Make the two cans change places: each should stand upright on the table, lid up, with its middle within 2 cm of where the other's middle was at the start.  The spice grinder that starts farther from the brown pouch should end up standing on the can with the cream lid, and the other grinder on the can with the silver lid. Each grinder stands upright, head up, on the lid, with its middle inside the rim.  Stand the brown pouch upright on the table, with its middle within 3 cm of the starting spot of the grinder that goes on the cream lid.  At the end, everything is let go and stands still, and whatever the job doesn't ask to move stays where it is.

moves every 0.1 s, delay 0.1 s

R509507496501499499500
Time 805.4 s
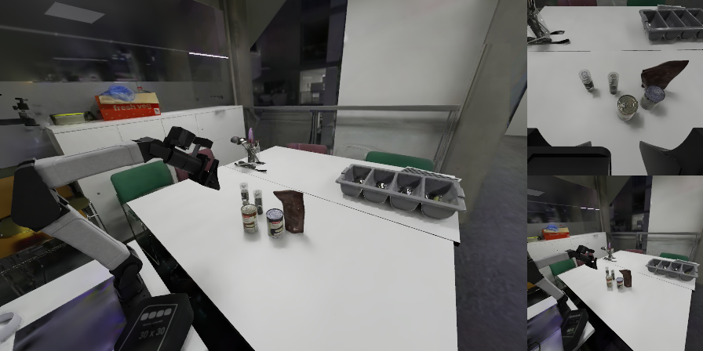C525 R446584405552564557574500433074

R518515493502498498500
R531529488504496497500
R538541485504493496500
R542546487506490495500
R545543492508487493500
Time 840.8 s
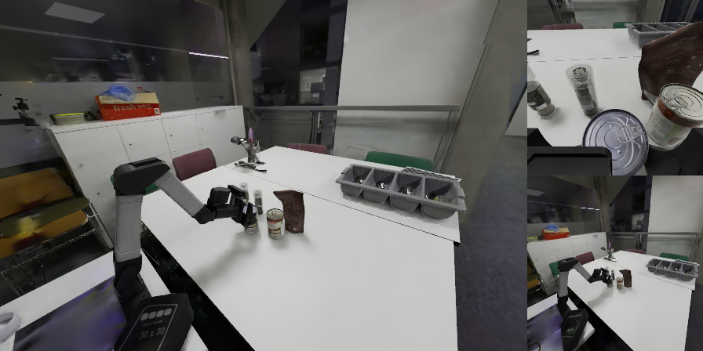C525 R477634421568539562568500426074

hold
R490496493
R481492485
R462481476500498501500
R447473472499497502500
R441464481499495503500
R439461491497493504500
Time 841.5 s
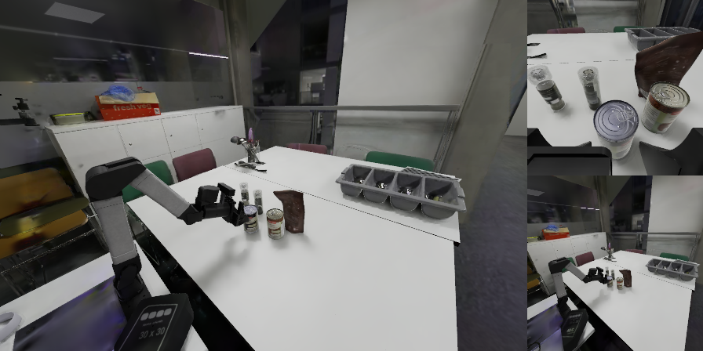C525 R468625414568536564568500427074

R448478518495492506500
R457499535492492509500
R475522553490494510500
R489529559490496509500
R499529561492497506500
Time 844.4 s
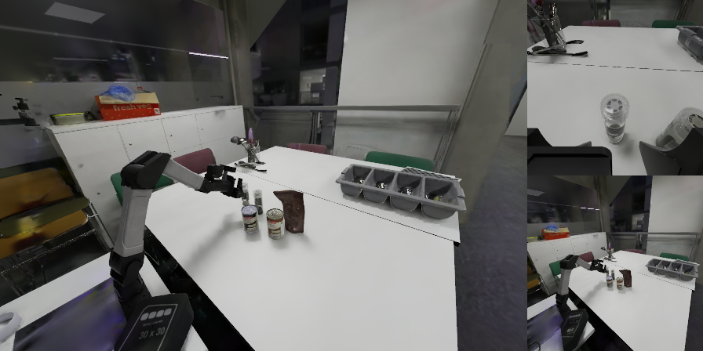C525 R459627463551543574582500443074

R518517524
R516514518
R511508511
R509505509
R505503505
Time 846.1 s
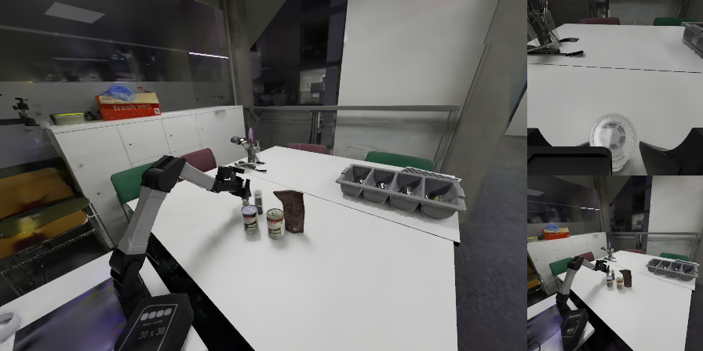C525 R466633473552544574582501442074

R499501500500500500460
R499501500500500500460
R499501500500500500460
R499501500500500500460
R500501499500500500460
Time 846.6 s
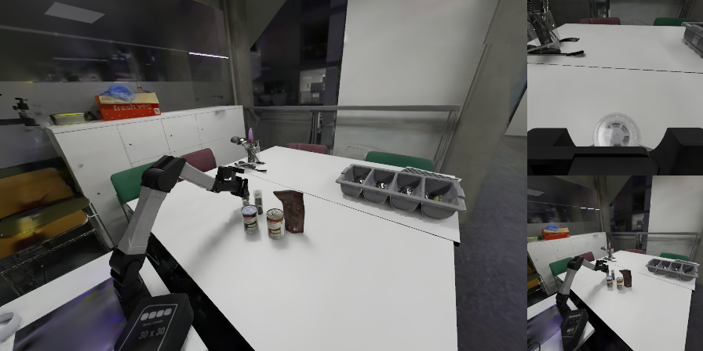C525 R466633473551544574582501443043

R500500499500500500460
R499488499
R500475499
R486460493
R473446486500499500490
R465448478
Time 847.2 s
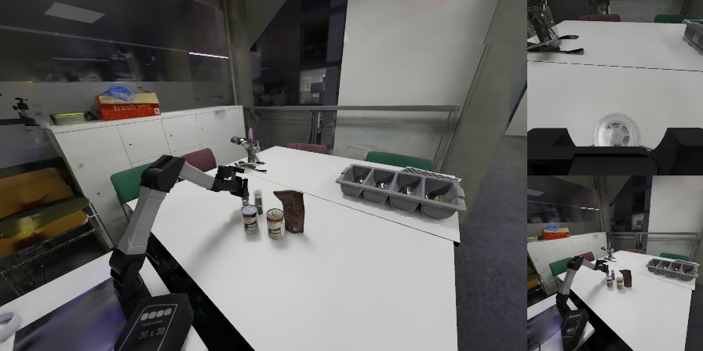C525 R465633471550547572582500443043

R462453478505499497490
R464464478506500497490
R476473484506502497490
R479476485508503497490
R479473485510503496490
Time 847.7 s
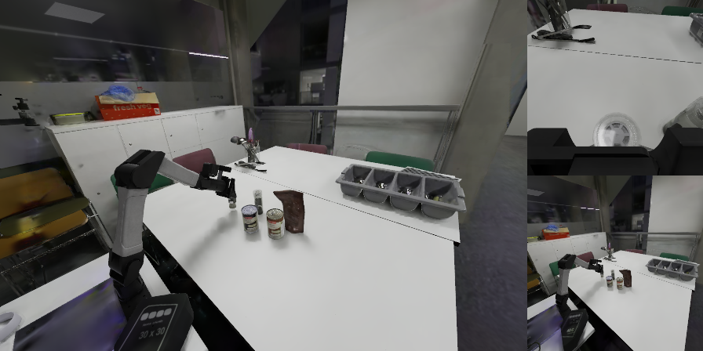C525 R449629460546553571584498446043

R475469484511503496490
R481464492513503495490
R491470502514503495490
R500478507514503495490
R504486507512504496490
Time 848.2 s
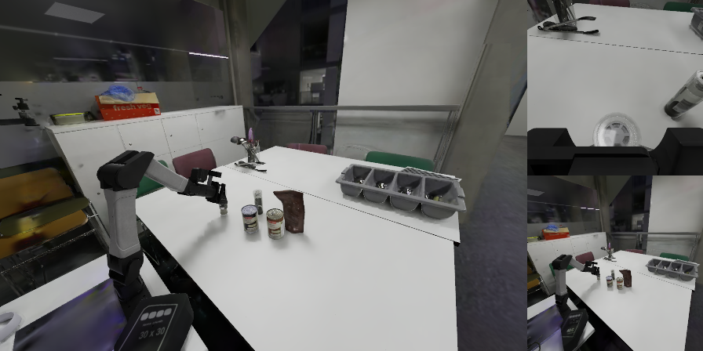C525 R439631451546553571585497447043

R504488508511503496490
R504489509511503497490
R503491509510502497490
R502493508509502498490
R502493508508502498490
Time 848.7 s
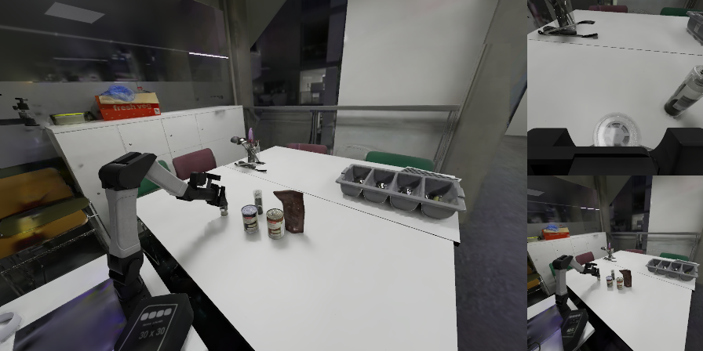C525 R439633451548549573584498446043

R501496507506502498490
R500499505505502499490
R500499503504502499490
R500499502504502500490
R499499501503502500490
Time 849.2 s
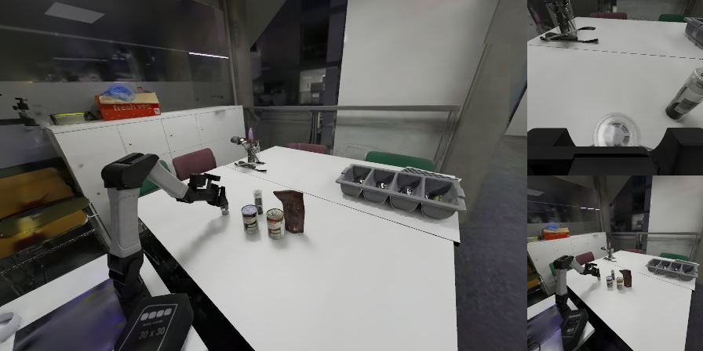C525 R440633452549545574584499446043

hold
hold
hold
hold
hold
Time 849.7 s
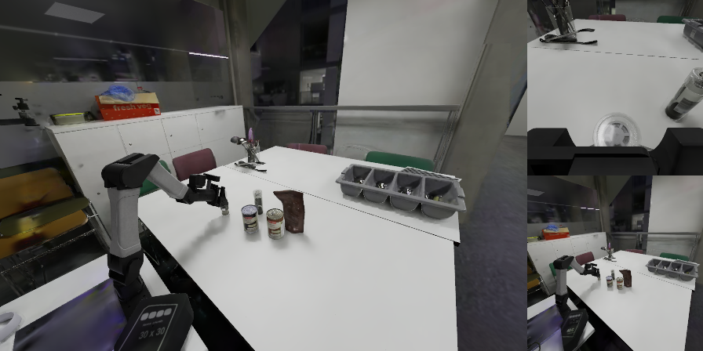C525 R440633452550544574583499445043

hold
hold
hold
R500499501500500500519
R500499501500499500519
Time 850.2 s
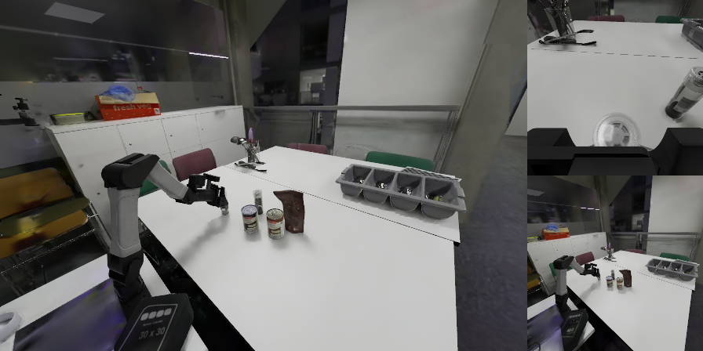C525 R440633452551544574583500444043

R500499501500499500519
hold
hold
hold
hold
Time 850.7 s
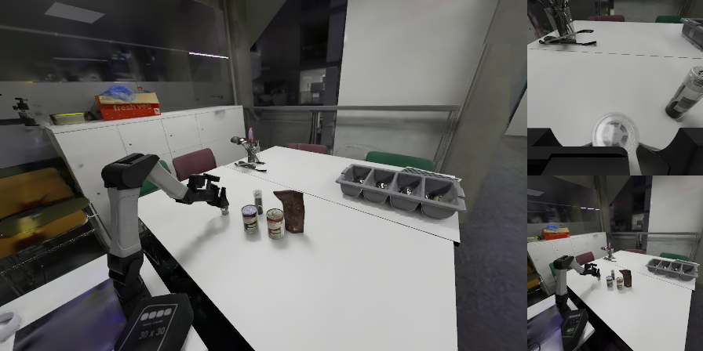C525 R440633452550544574583500444060

hold
R495494492500500500514
R489490483500500500514
R482479466500501499508
R478465456502502499500
R487452450503505498500
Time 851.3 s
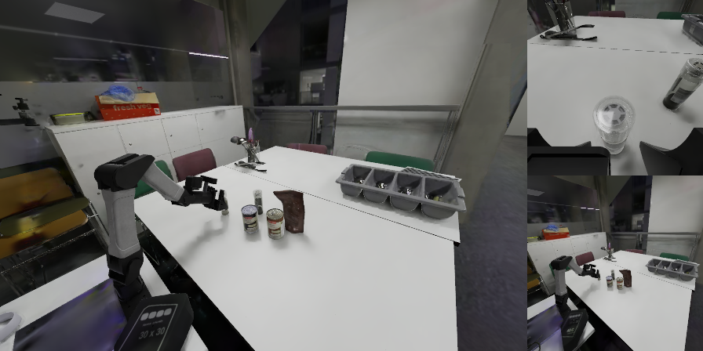C525 R435633446549546574583500445075

R499448447503509498500
R523458455501512499500
R541470462499513500500
R558487477496513501500
R562491492496509501500
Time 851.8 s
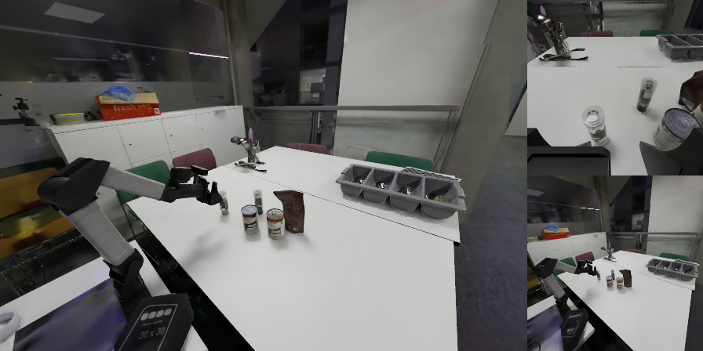C525 R441613431559538571577501436075

R562489508499506499500
R562490514499504499500
R555497519499502499500
R550501524500501499500
R536505522
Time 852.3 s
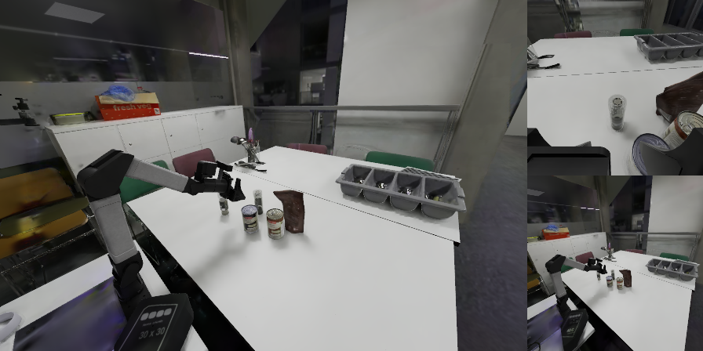C525 R467612434567540563568501427075

R526506520
R515499513
R510492508502499497500
R507488504502499496500
R507487504502500496500
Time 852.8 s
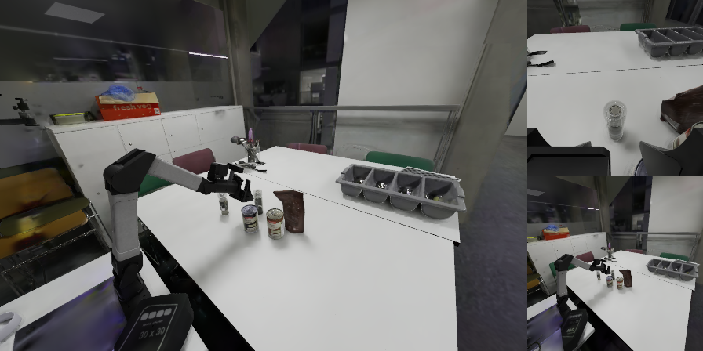C525 R474617439565542563569501428075

R506488503502500497500
R506488503502500497500
R505490502502500497500
R504492501
R502496500
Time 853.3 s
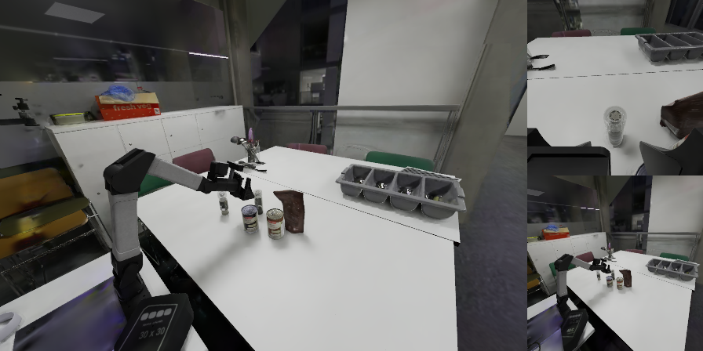C525 R475615440566540564569500428075

R501498500
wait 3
R505502505
R510506510
R518513518
R523523523
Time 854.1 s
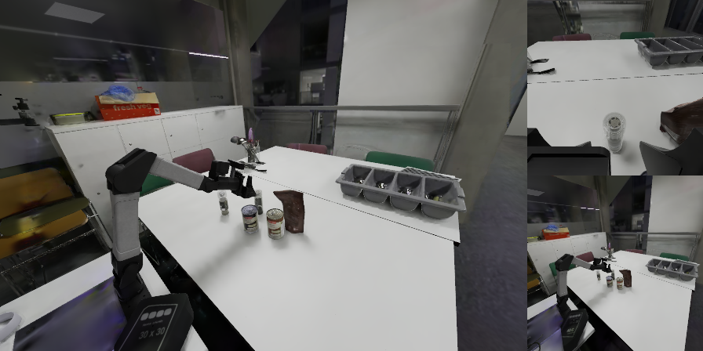C525 R478613442567537564569500428075

R520526520
R517522516
R511515510
R508509509
R504508504
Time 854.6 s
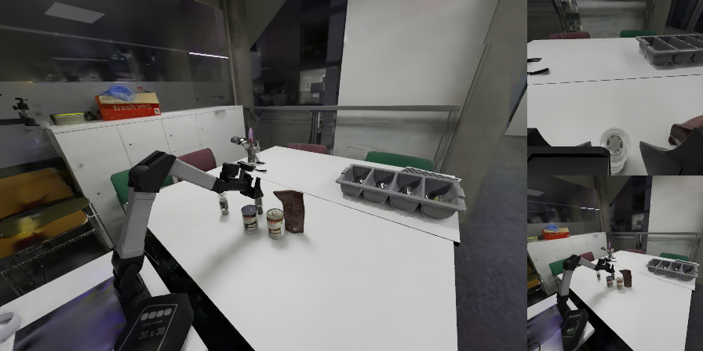C525 R485619449567538564569500428075

R501510502
R499511500
R499511500
R499511499
R499510499
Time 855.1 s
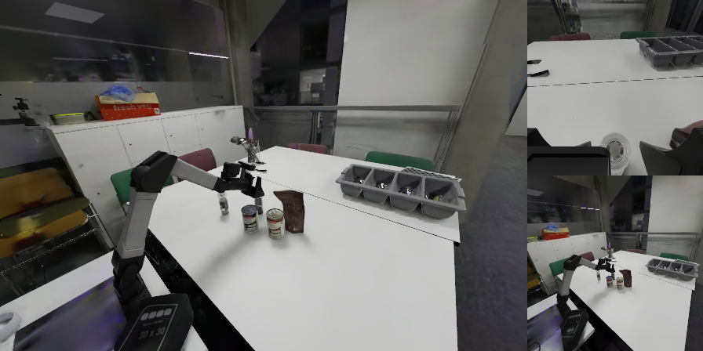C525 R486619450567537564569500428075

R499509499
R499507499
R499503499
R499502499
hold
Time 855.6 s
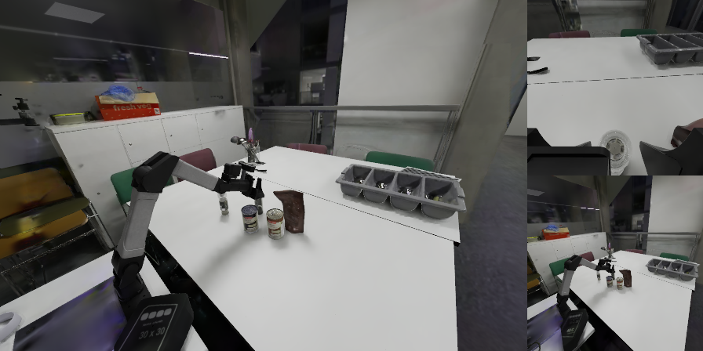C525 R486621450567538564569500428075

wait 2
R499501499499500501460
R499501499499500501460
R499501499499500501460
R499501499499500501460
R500501499499501501460
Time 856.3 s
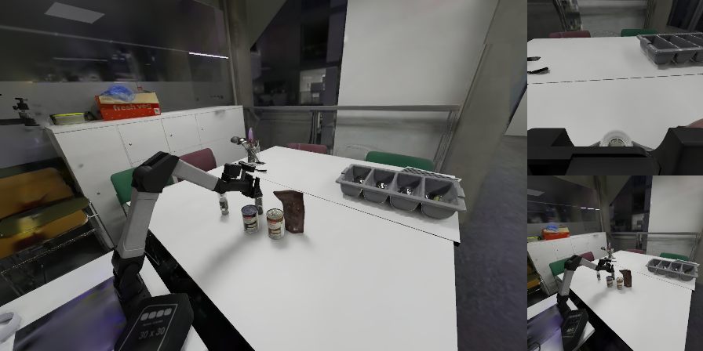C525 R486621451566538564569500428044

R500501499499501500460
R500488499
R499475499
R498452502
R497429504501501499490
